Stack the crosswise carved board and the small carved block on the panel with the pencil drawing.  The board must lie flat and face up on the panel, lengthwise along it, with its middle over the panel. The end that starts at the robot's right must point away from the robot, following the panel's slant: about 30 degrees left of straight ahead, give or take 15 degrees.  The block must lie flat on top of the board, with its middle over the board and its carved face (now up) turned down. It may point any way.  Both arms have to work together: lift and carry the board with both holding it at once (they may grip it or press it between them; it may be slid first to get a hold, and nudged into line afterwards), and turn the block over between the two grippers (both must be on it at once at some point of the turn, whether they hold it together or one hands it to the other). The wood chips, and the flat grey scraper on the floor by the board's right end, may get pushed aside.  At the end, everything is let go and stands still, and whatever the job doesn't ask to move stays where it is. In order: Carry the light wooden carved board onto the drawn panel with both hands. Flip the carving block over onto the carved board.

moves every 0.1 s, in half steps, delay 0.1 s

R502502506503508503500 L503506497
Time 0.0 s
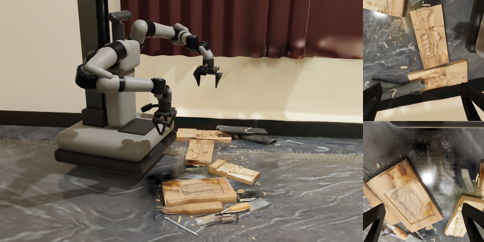C520 R480659652498600504534497594089e408585612 L531625718499600501406499535089e491568794

R500506513505516507500 L505512496500504500500
R503510525509528512486 L509524490500508500500
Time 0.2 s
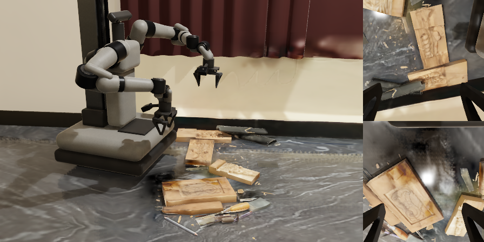C520 R480659653498600505537496593089e408586612 L532626718499600501406498535089e491569793

R505514530513538517486 L515532488502510499500e505492485
R509516535516548520478 L519540482501512497500e509490479
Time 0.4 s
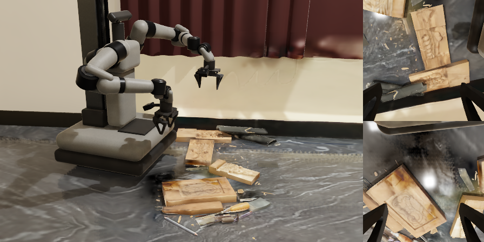C520 R480660655495599509547495588079e408587612 L533629717499600501407498537089e492570792

R509518541517554522486e517506504 L520538480499514498500
R507520547517556523479e517504504 L523536475499514498500
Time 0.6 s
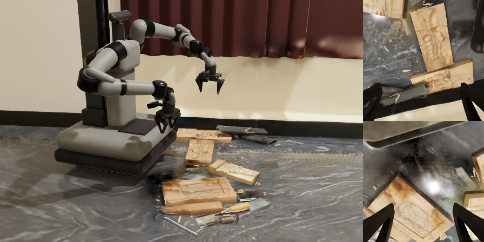C520 R481662659490598516563494577064e409589612 L535633716499600501409498541089e493570790

R514514544518558521487 L519546478500514500500
R525510544518558519479 L518552478500516500500
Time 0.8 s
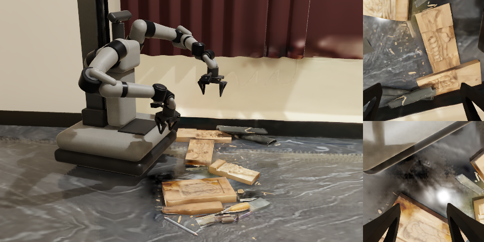C520 R481664664484596525578496562050e411590613 L538636713500600501410499544089e495572789

R516520549518558521486 L516556481500516500500e512516476
R513528563521558522479 L518562485502520499500e511516479
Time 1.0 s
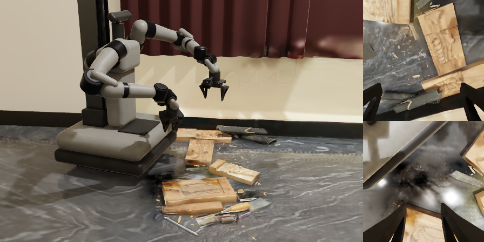C520 R484665668485593533590499544036e412592613 L540642711500600501413500549089e496575787

R513532570523558521487e519536510 L517564487502524499500
R520542589522556518482e529554519 L519578495499534498500
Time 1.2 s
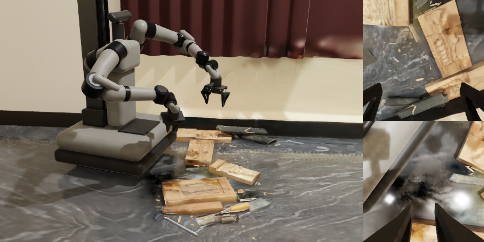C520 R485668674486589543597503524022e413596614 L542648710500600501416499555089e497577785

R527554595517556517490 L517600506500540500500
R537560610514546510488 L511620528503550501500
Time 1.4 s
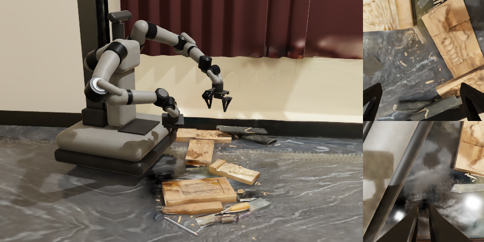C520 R487672682490586551600509504008e416602616 L544656709501600500424501565089e498580784

R531574623514536508495 L505626537502558499500
R529582628509522501500 L497630550502562499500
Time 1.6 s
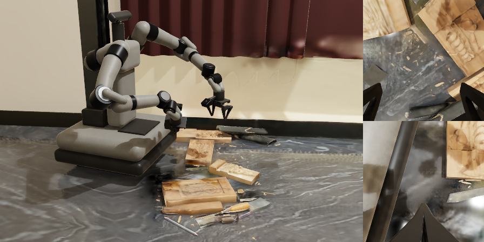C520 R491679692496583555599512489000e420612621 L546668712502600500438501579089e498585784

R534582624505514496500 L495628560503564501500
R531578617502510495500 L493620562503562501500
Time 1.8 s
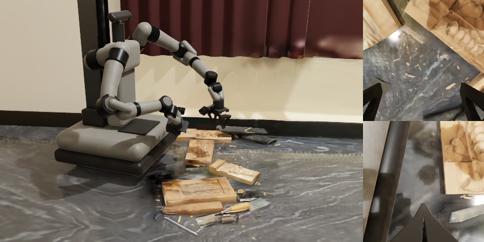C520 R494687704501582557598512482000e424622628 L547680717503600500457501590089e497590784

R526576610502508493500 L498610558501556502500
R519572596499506492500 L503592548500548500500
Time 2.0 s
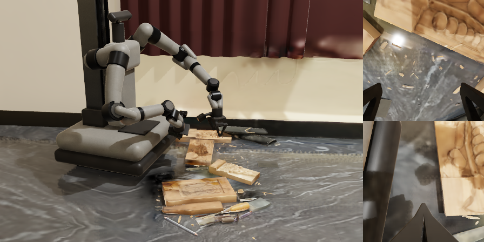C520 R498695714505582557597509478000e427630636 L546693724503600501478500598089e497595782

R512568583499504492500 L506578545500542500500
R506556566499500492500 L503562537500536500500
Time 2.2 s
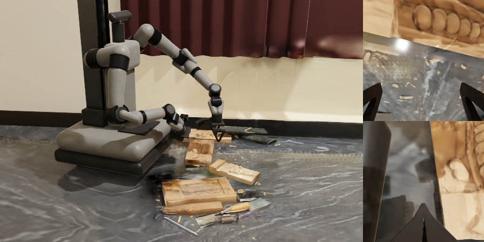C520 R499703722508583555597507476000e429636644 L547702730504600501494500600089e497599780

R504548556498498490500 L507552536500528500500
R503536542499500492500 L503538526498520501500
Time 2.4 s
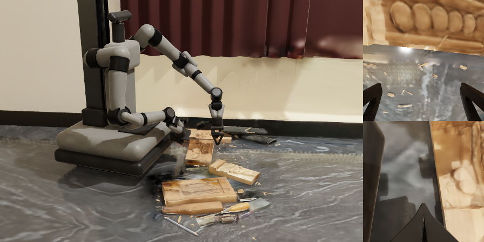C520 R500709728511583555597503476000e430639649 L548708734504600500506500600089e497603777

R500526534500500496500 L503526518501514502500
R499512520 L499512509501508502500
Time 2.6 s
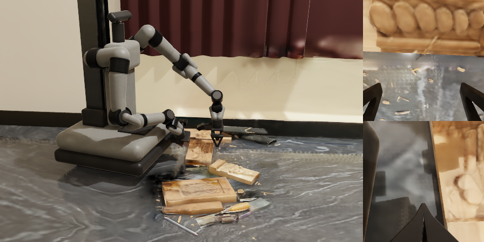C520 R500712731513583554597501475000e430641652 L549712737504600500512500599089e497605775

R498504511
R500500506
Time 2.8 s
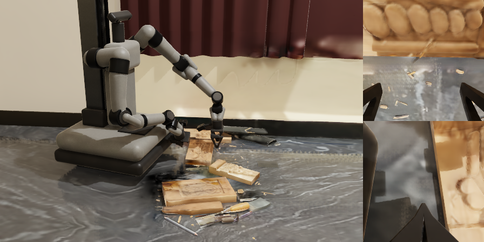C520 R500713732513583554597501475000e430641654 L549713738504600500514500599089e498606774

R500500506
R498500505
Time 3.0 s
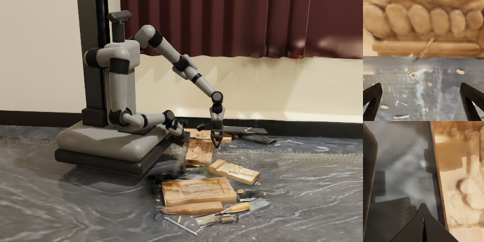C520 R500713732513583554597501475000e430641654 L549713738504600500514500599089e498606774

R498500505
R498500505
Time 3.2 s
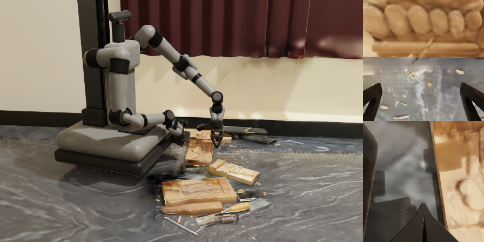C520 R500713733513583554597501476000e430641654 L549713738504600500514500599089e498606774

hold
hold
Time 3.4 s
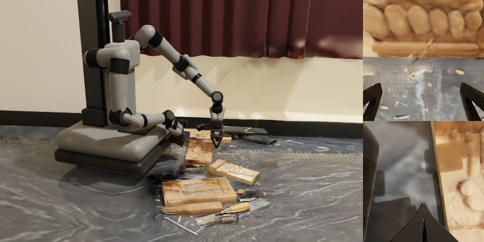C520 R500713733513583554597501476000e430641654 L548713738504600500514500599089e498606774

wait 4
R500508500 L500512500
R500512500 L499524498
R499516498 L496532500
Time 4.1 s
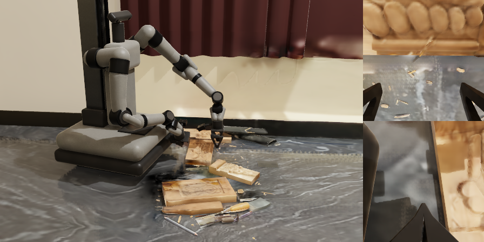C520 R500714733513583554597500476000e430642654 L549714738505600499515500599089e498606773

R502514499 L491536499
R502516499 L494534500
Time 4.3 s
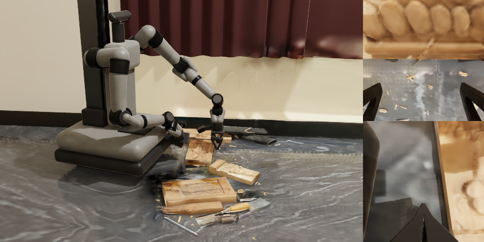C520 R499716734512583554597501477000e430642655 L549717738504600499515500599089e498608771

R504516499 L495532498
R505512496 L492526496
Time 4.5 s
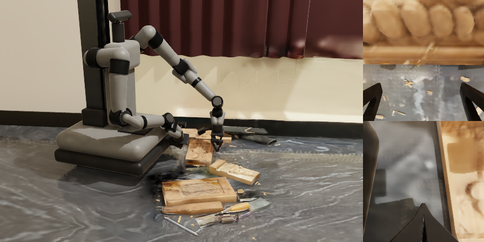C520 R499717734512583555597501477000e430642655 L549720738505600500515500599089e497610769

R505516496 L484524497
R505522496 L480524499
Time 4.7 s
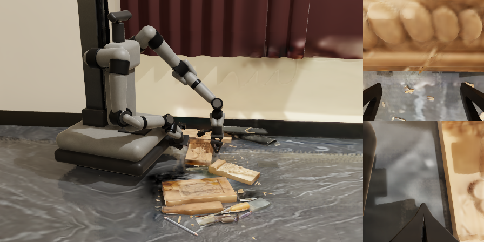C520 R499719734512583555597501477000e430643656 L549722737504600499515500599089e497612767

R505524496 L478520504500498506500
R504520499 L475512507501494508500
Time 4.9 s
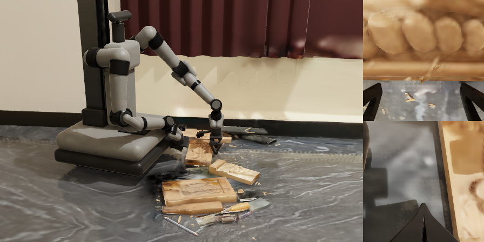C520 R499721734512583554597501477000e430643657 L547724737503600499514500599089e497612767

R506512498 L479506506501492508500
R506508498 L478508508502492510500
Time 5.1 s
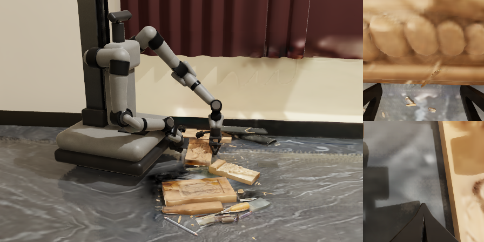C520 R499723734512583554597501477000e431643658 L546724737501600499512501599089e497613767

R505506496 L476508509502490512500
R505504496 L475510514505488513500
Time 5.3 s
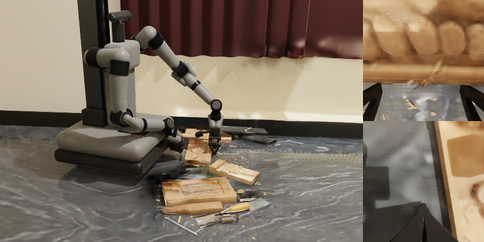C520 R499724734512583555597501477000e431644658 L545724738499600499510502600089e497613767

R505502496 L476510511504488511500
R507500497 L476508509502488512500
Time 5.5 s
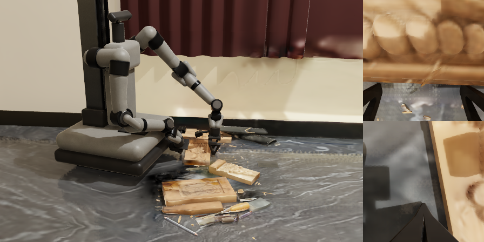C520 R499724734512583555597501477000e431644658 L543724739495600500506501600089e497613766

R509500496 L476508509500490513500
R511498496 L476510511502490512500
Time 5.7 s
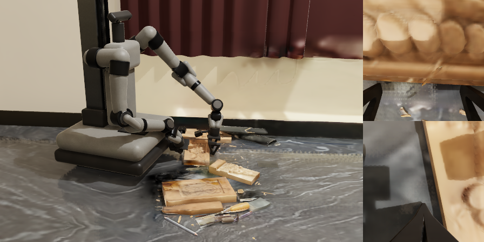C520 R499725734512583555597501477000e431644659 L542724739492600499502501600089e497613766

R518494496500500496500 L470512507502492512500
R526490495500502494500 L463516505502494512500
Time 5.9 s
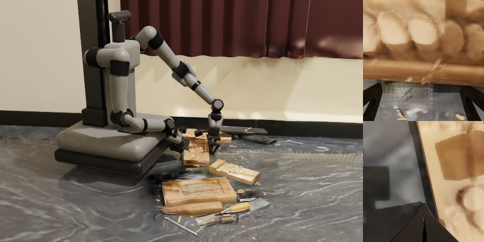C520 R500724734513583555597500477000e431644659 L541724740489599499499501600089e497613765

R531486493500502494500 L463518503502496510500
R536482493499504492500 L462518501500498511500
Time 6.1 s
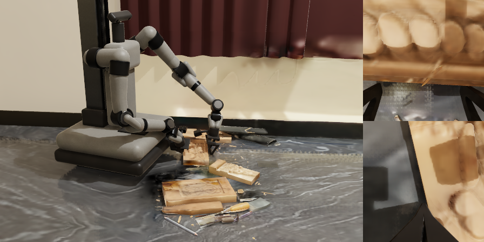C520 R500724734513582555597500477000e431644659 L540724740487599499497501600089e497613765

R536482493499504492500 L462518501500500511500
R544478492498504490500 L455522500500502513500
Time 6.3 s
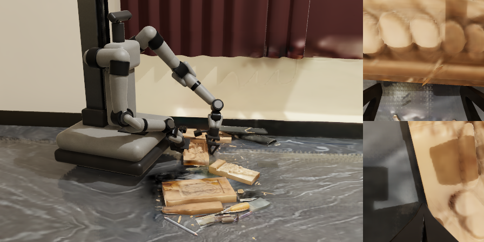C520 R501724735513582555597499477000e431644659 L539724740486599499496500600089e497613765

R552474491500506487500 L449526494500504513500
R552472491500506487500 L448526492498502511500
